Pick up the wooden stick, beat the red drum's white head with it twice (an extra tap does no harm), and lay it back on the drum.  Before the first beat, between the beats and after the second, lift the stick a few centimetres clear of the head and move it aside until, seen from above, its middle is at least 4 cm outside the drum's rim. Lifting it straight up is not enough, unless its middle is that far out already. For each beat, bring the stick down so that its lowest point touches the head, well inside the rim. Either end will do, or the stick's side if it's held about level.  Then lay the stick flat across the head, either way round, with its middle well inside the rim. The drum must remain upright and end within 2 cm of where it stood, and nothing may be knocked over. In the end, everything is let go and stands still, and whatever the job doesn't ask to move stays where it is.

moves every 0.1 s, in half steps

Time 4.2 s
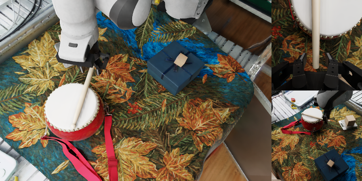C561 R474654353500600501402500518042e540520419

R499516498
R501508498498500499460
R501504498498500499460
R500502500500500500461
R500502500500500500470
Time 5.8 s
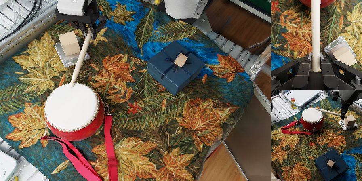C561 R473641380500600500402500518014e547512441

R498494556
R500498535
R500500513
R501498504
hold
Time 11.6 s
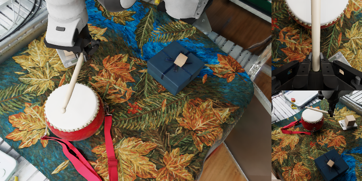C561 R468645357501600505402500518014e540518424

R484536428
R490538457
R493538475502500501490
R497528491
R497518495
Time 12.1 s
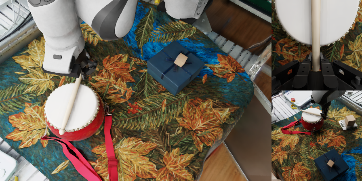C561 R466655348502600507402500517014e535525413

R498508499
R498506501
R499504502
hold
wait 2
R499500502500500500533
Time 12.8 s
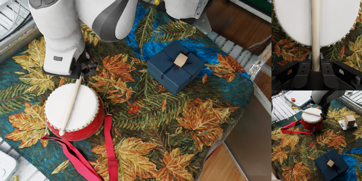C561 R466655348502600507402500517014e534525412

R499500502500500500533
R499492502500500500540
R498482499500500500540
R500448506500500500540
R502422513502500501540
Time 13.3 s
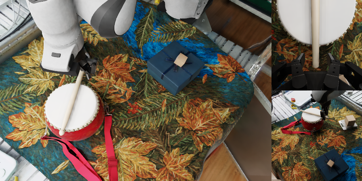C561 R466650349502600507402500517053e536523415

R505410526502500501536
R509418532502500501527
R506448529500500500519
R505464520500500500510
R501486511
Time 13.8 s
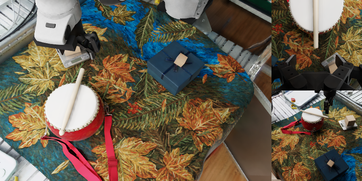C561 R467635354501600506402500518085e541517425

R501494504
R501496502
R501496502
hold
hold
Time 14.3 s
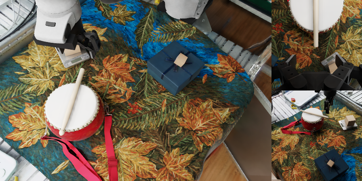C561 R467634355501600507402500517085e541517426

hold
hold
hold
hold
hold
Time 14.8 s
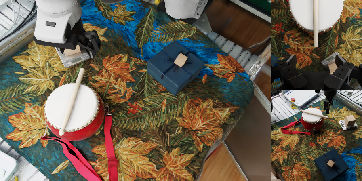C561 R467634355501600507402500517085e541517426

hold
hold
hold
hold
hold
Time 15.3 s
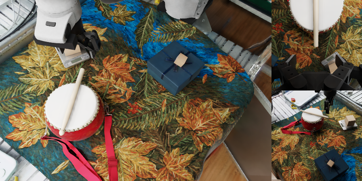C561 R467634355501600507402500517085e541517426

done
